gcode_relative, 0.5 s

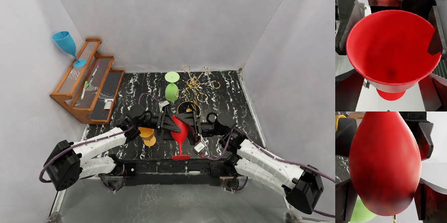R 155 -23 288, -1 100 -1, 0 1 100, 82. L 104 -21 285, -15 -99 -2, 4 -3 100, 81. Camera -126 8 851, 51 2 -86, 0 -100 -3

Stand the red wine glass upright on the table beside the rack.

T1 G91 G1 X1.4 Y-0.2 Z0.0 A0.0 B0.0 C0.0 S61.9
T2 G91 G1 X-0.1 Y-0.2 Z0.1 A-0.1 B0.0 C-0.1 S57.6
